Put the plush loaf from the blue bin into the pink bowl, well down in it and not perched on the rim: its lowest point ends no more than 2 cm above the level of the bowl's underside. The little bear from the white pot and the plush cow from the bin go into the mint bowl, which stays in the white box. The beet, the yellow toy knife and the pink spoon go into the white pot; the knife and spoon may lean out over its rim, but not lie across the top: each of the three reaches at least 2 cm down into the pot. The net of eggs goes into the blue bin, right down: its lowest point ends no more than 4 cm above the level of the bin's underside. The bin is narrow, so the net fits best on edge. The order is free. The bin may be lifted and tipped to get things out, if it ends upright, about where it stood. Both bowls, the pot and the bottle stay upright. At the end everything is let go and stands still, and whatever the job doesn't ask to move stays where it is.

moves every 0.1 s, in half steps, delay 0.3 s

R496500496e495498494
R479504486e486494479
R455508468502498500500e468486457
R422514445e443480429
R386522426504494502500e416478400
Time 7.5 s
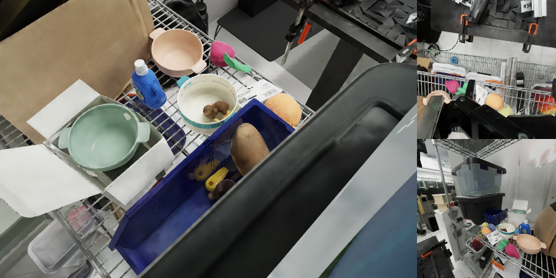C564 R593525366489597520576521439084e664451453

R357534409504492500500e388480378
R334550399504490498500e358490365
R313568393501490494500e332504363
R299588395499490492500e313522367
R289606400495492490500e297544377
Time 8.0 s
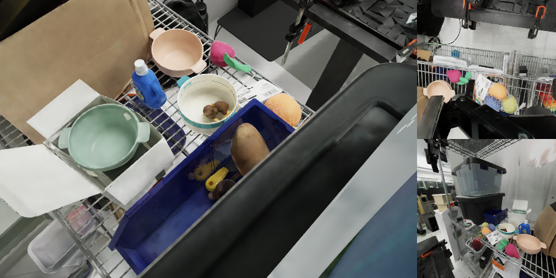C564 R579529357488597520577522439084e654449442

R283620412493494489500e291566393
R282632422487496487500e287586416
R285638436483496488500e289604440
R297638453479500488500e304614463
R316632465479500490500e325620479
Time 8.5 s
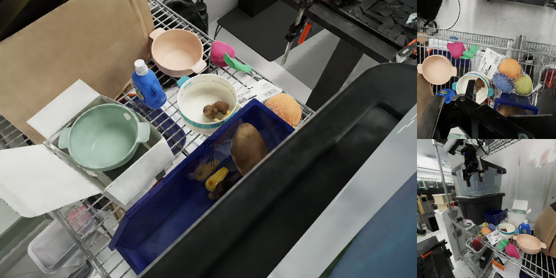C564 R545547342491598517579518441084e625453423

R339618475479502490500e351616492
R364600483481502494500e379606499
R392576486484502496500e408590505
R424546487488500497500e438564504
R452518484492498501500e464540503
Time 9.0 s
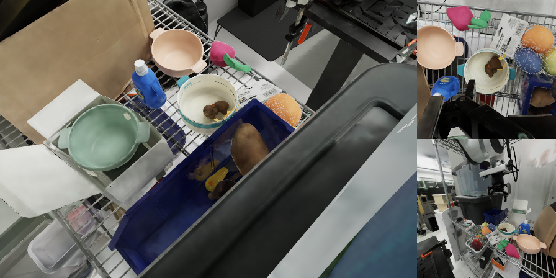C564 R512574339499600507578505438084e594470417

R472498483494496503500
R482490484496496502500
R487488489
R485492493
R486494497
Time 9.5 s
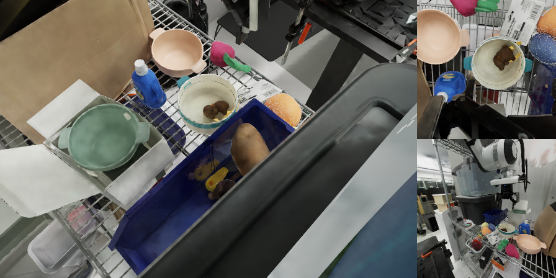C564 R502584339501600501577500436084e584480417

R490498499
R494500501
hold
hold
hold
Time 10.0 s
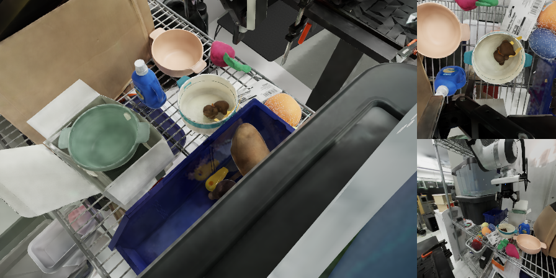C564 R500582337500600500578500437084e583481417

hold
hold
hold
hold
hold
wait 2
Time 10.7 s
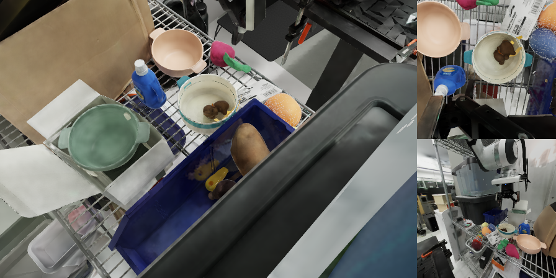C564 R500583337500600500578500438084e583481417

R500520498502516496462
R500542496505530489462
R499564490505544485466
R496578484504552484476
R496584480504556482485
R496582478504558482495
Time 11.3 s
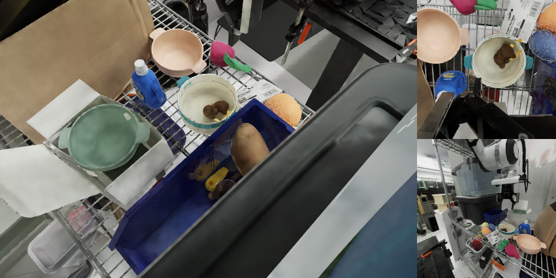C564 R501585338503600502574499433066e582483417

R494578476504558482500
R494576474506558481500
R494576474506558481500
R493578473506560483500
R497586472504556484500
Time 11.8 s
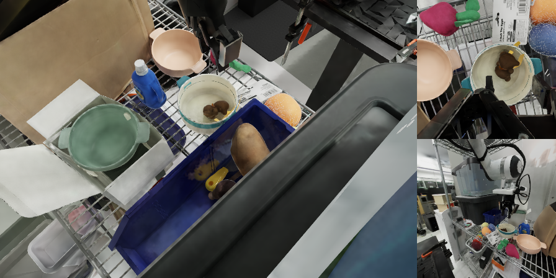C564 R501601338516599503547495412047e576496412

R502592474505552485500
R500572478503538490500
R504568480501526494500
R508560481502518498500
R510556483502516500500
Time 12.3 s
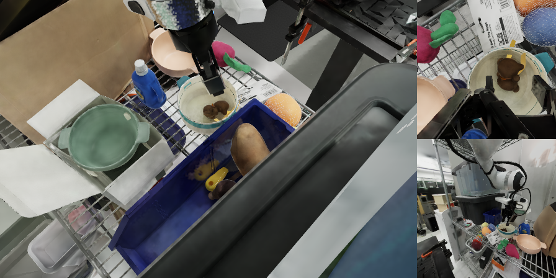C564 R502614336526596500521495402047e573509408

R504540482500514502500
R502536482500512502500
R500534484498510502500
R498532484498510504500
R498532484498510504500
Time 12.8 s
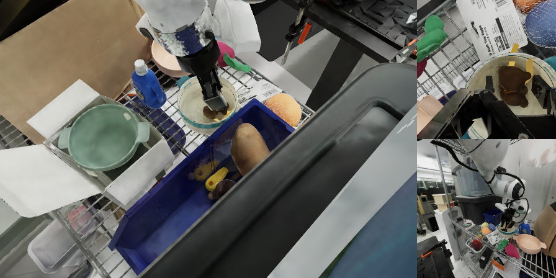C564 R504625335530595500514496401047e571516406

R501530486498508504500
R501528486500508504500
R501528488500508504500
R501528488500508504500
R499524488500508504500
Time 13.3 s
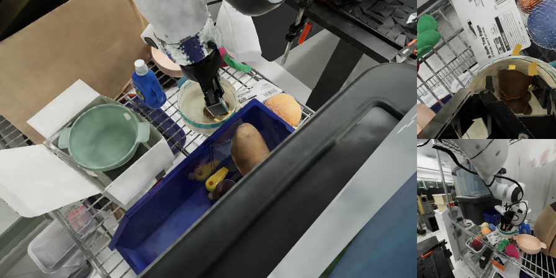C564 R505629335530595500514495401047e571519406

R495518488498508504500
R493512489499508506500
R493510489500508504500
R495510490500508504500
R495510490500508504500
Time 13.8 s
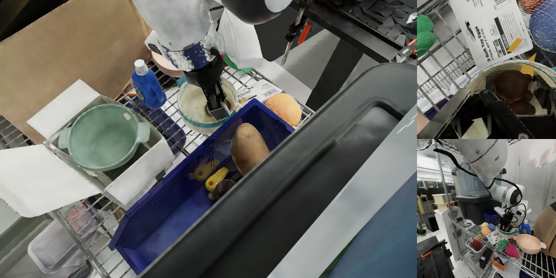C564 R506632335530595500514495401047e571520406

R497510492500508504500
R499508494
R502508498
R502506500
R502506500
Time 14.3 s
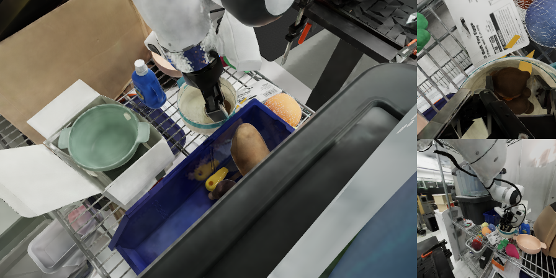C564 R505632333529596498511495401047e572520405

R504506502
R504506502
R504506502
R504506502
R504506502
R504506502
R504506502500500500460
R504506502500500500460
R506506501500500500460
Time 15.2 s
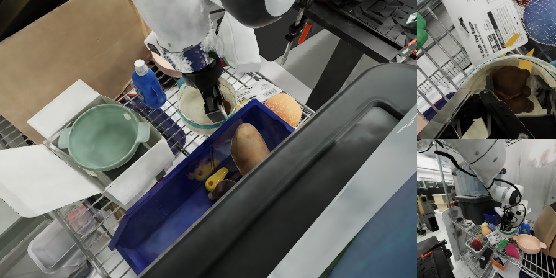C564 R505632333528596498510495401047e572520405

R506502501500500500464
R506502501500500498465
R506502499500500498466
R506502499500500498466
R506502499
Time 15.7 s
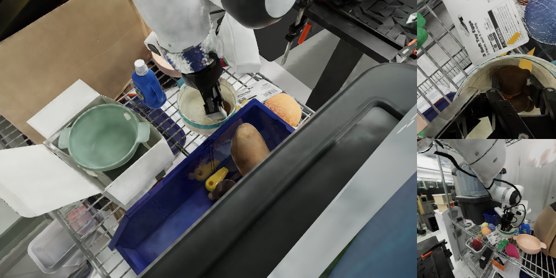C564 R505633333528596498510496401034e572520404

R506502499
R506502499
R506502499
R506502499
R506502499
R506502499
R506502499
R504488502
R504474502
R500456502
R498438504
R495396507
R493360509
R497376510
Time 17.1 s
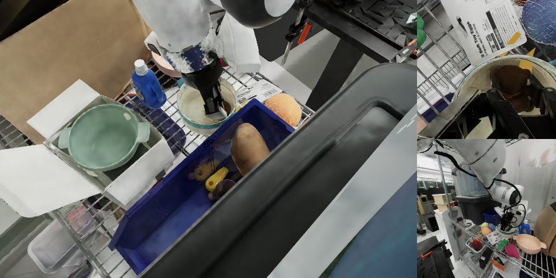C564 R505632333528596498509495401034e572519405

R503408512
R509446513
R513474513
R513482513
R509478513
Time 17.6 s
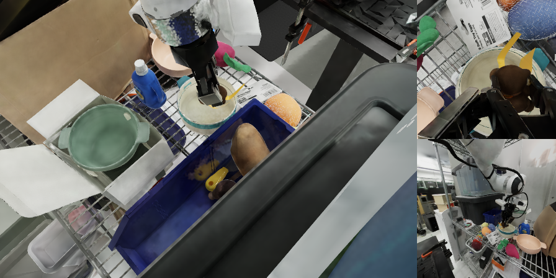C564 R502617332527596498510495401034e573513405

R507476511
R503478510
R503484506
R502494504
hold
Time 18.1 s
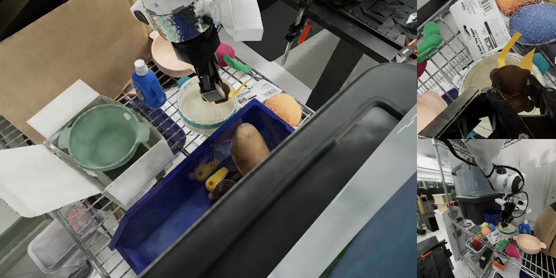C564 R503616333529596498509495401034e573511406

R500506500
R496506500
R494504501
R494502499
R494502499
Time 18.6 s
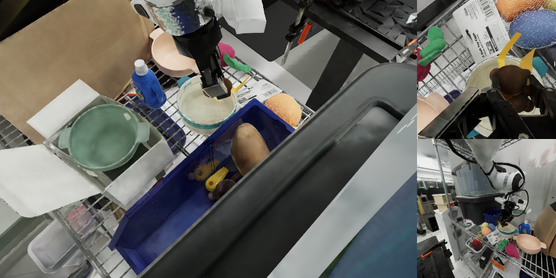C564 R505614334530596498510495401034e573509407

R494502497
R496502496
R496502496
R496502496
R489480493493492515490
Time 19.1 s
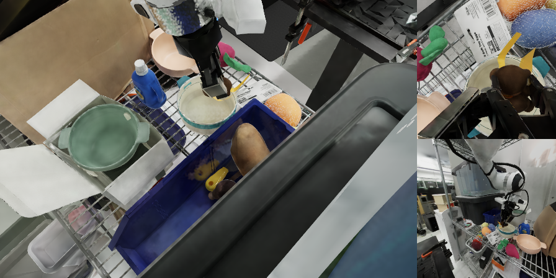C564 R504614334529596499510496401034e573508407

R483456490489484527490
R485436491486476538490
R494420499486470540490
R497420506486468542490
R495426511488466541490
R485440509488466541490
R476450504488466541490
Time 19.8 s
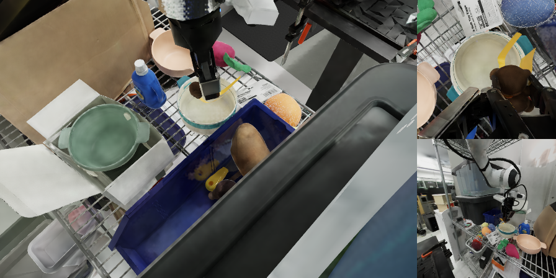C564 R498606328510599492520491402034e575499409

R459462494486468542490
R444472485486468542490
R430484479488468541490
R421492473488470539490
R430502479491476531490
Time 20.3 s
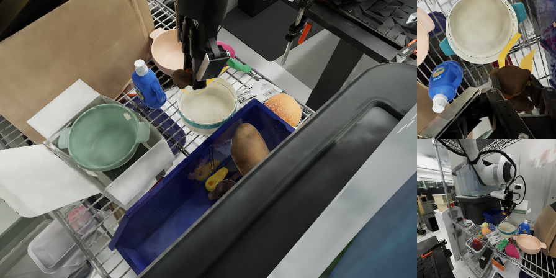C564 R491595324484597482539490409034e580488413

R423508471491476531490
R412508464491476535490
R416508466491478531490
R414522460493480529490
R409530454493480529490
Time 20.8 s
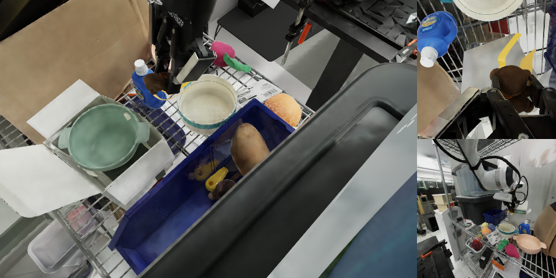C564 R480592319467590471554492416034e578491414

R413532454495484527490
R419546455496488522490
R428554459498490518490
R436554464499492514490
R447540473499494512490
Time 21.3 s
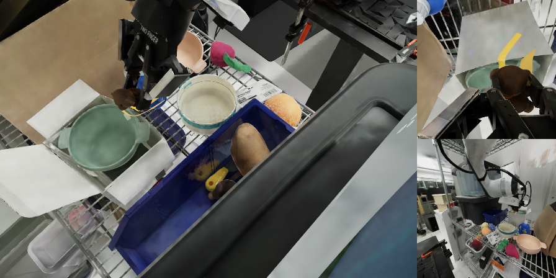C564 R467595312458582462563496423034e574503410

R454536478501496510490
R460532482503496508490
R464530485503496506490
R469530487505496506490
R473528489502496504490
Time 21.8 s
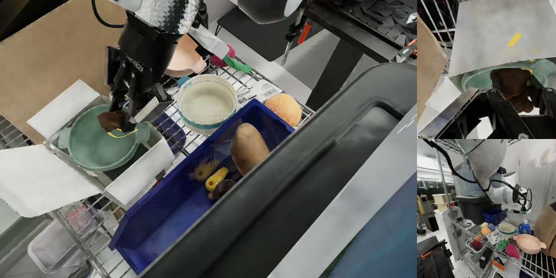C564 R461601307455580459565497424033e572515407

R477526488
R479526490
R481526490
R483522492
R487516493
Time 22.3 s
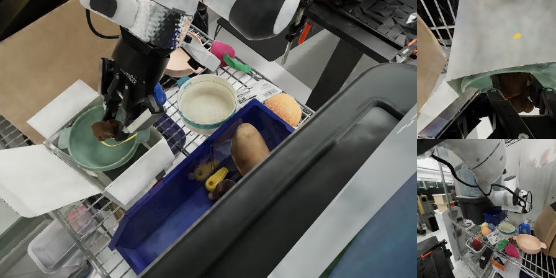C564 R458605306454579459565499424033e572523404

R489512493
R491510495
R494508497
R496510496
R496508496
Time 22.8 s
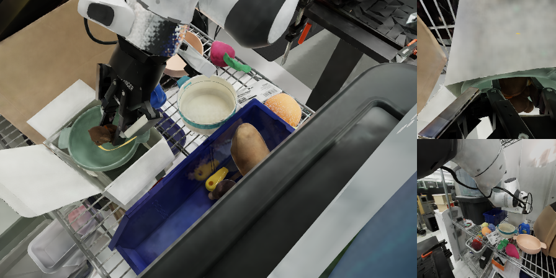C564 R456607305453579460565499424033e572528403

R498506498
hold
hold
hold
hold
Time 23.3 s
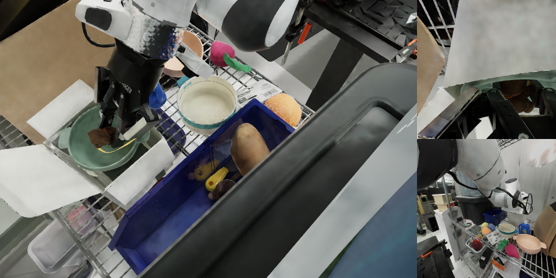C564 R456608304454579459566500425033e573531402

hold
R500500500502500500520
R502500500502500500520
R500498500500500500520
R500498500500500500513
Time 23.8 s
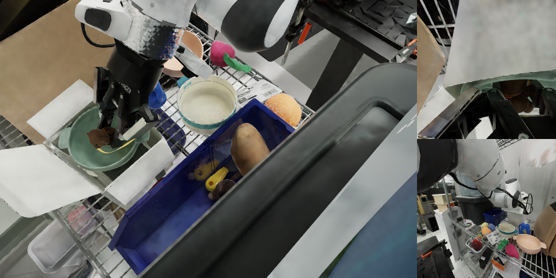C564 R456608304454579459566500425033e573531402

hold
hold
hold
hold
hold
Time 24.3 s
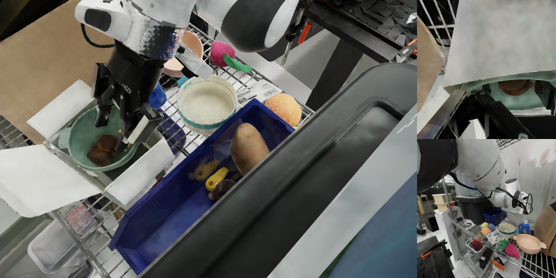C564 R456608304454579460566500425053e573531402

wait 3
R507480507
R513462511
R526434522
R539414530
R556406541504494498500
R571406551508488497500
R577432547512474495500
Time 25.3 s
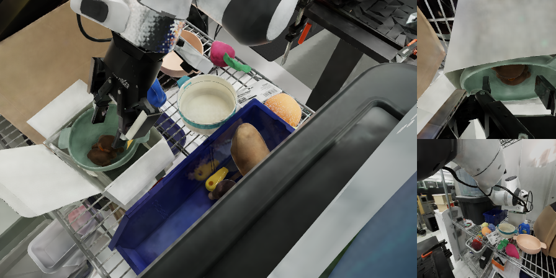C564 R456603304454578459567500426053e572526403

R580456539514462497500
R575480531518452496500
R571494525518448496500
R564496518518448498500
R560492514518448498500
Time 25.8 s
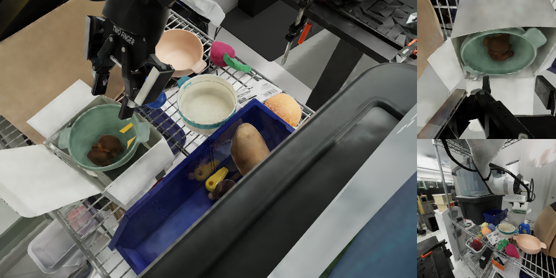C564 R464588308462581455578502437053e571507412

R555490511516448498500
R553490509516448498500
R551492507514448499500
R547494504514448497500
R542496502512450497500
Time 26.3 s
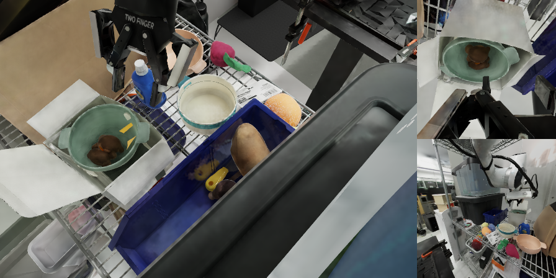C564 R473586310478586455594506466053e570504419

R538494498512450497500
R538498496512450497500
R540502494510452497500
R541506490510452497500
R545510486510452497500
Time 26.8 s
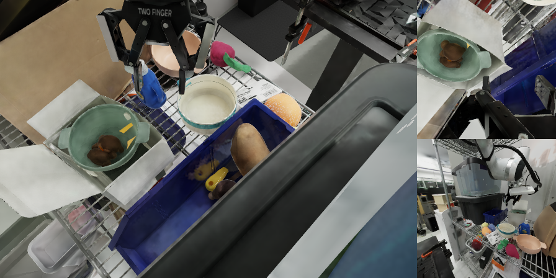C564 R482584311493591459600506497053e570504420

R550514481512452499500
R552516479512452499500
R554520479512452499500
R554520481512452499500
R549522485512454501500
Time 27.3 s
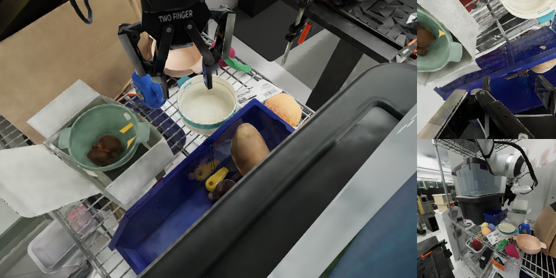C564 R494585310510594468595501533053e570506417

R539520488512460501500
R527518491510468503500
R510514495507480505500
R504514496507484505500
R502514500507484505500
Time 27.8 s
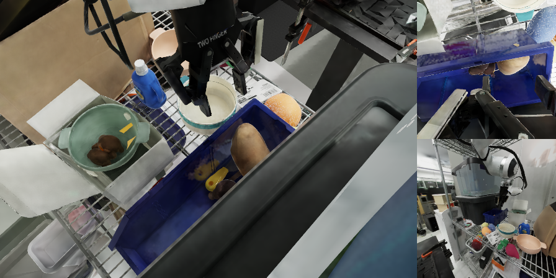C564 R505587307520595478582496557053e572508411

R502512500507484505500
R504512498507486505500
R504512496507486505500
R504512496507488505500
R500512498507490505500
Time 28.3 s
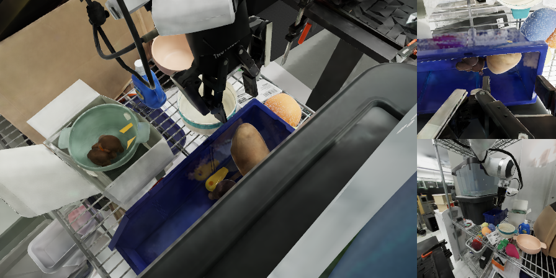C564 R510589306523596483574494567053e573510407

R494510499507494505500
R488510501505498506500
R484508502505500506500
R484508504505500506500
R484508502503500506500
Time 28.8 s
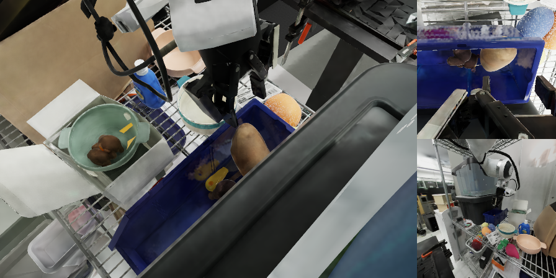C564 R512589305524596486569493572053e573511405

R488508499
R494506499
R496502498
hold
hold
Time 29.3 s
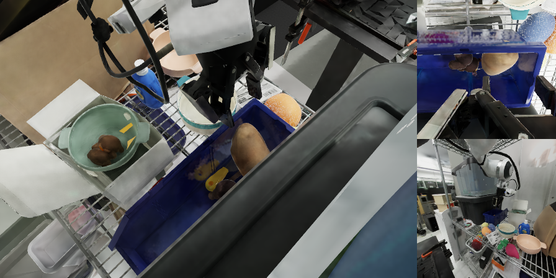C564 R511590306523597488569493572053e574512404

hold
hold
hold
R509528491504500504511
R517556484509500507511
R518562482511500507508
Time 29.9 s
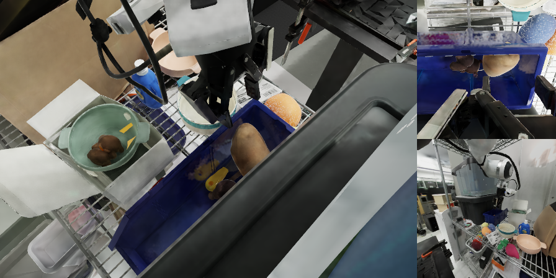C564 R510590306522597488569493572053e574512403

R520578482509502507500
R517584484509504507500
R511584491507506505500
R508584495504506504500
R502568496500506504500
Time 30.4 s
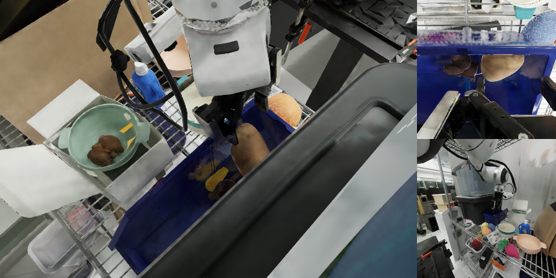C564 R514599303520598493567492574065e575516401

R495552494499506506500
R485532485497508508500
R478518480495508513500
R480508482497508510500
R480512482497508510500
